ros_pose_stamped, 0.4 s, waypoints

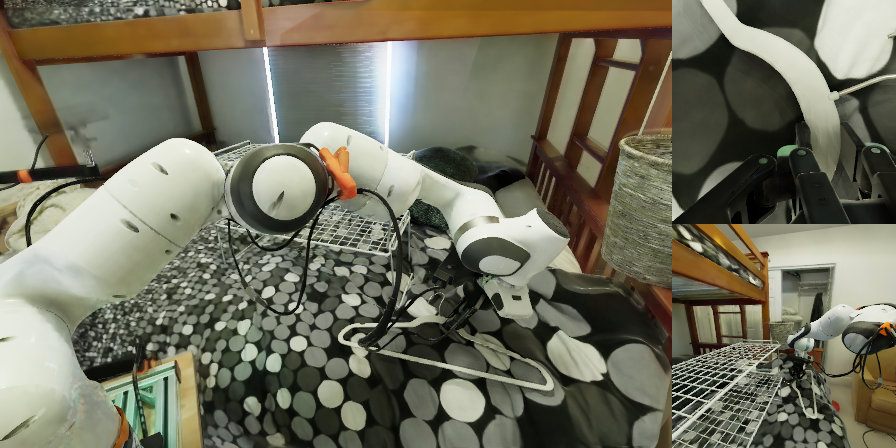R 689 66 24, -21 36 -91, 87 49 -1, 23. Camera 238 -361 626, 33 81 -49, 91 -40 -5
pose: {position: {x: 0.6891, y: 0.0658, z: 0.0236}, orientation: {x: -0.494, y: -0.843, z: -0.104, w: 0.184}}
gripper: {position: 0.0232}

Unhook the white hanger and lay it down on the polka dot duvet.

pose: {position: {x: 0.6914, y: 0.0731, z: 0.0118}, orientation: {x: -0.489, y: -0.844, z: -0.116, w: 0.190}}
gripper: {position: 0.0000}
